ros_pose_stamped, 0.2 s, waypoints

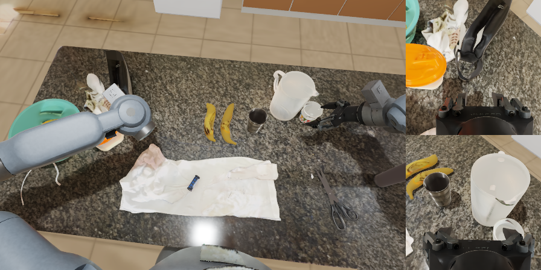R 567 -310 154, 37 43 -82, 78 -63 2, 90. L 505 295 145, 45 23 -87, 72 -67 19, 46. Camera 122 31 886, 41 4 -91, 11 -99 0
right_pose: {position: {x: 0.5673, y: -0.3097, z: 0.1539}, orientation: {x: -0.860, y: -0.414, z: -0.273, w: 0.120}}
right_gripper: {position: 0.0898}
left_pose: {position: {x: 0.5048, y: 0.2952, z: 0.1449}, orientation: {x: -0.875, y: -0.409, z: -0.259, w: 0.010}}
left_gripper: {position: 0.0462}

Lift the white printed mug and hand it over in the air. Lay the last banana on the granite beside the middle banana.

right_pose: {position: {x: 0.6041, y: -0.3676, z: 0.1609}, orientation: {x: -0.842, y: -0.466, z: -0.242, w: 0.124}}
right_gripper: {position: 0.0903}
left_pose: {position: {x: 0.5013, y: 0.3630, z: 0.1533}, orientation: {x: -0.830, y: -0.496, z: -0.255, w: 0.032}}
left_gripper: {position: 0.0468}
